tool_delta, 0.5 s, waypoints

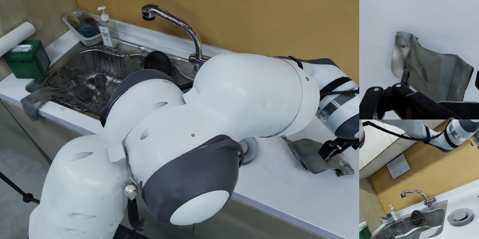R 458 631 386, 18 98 7, -91 20 -36, 88. Camera 1068, 0 78 63, 100 0 0

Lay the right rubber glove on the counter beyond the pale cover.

done
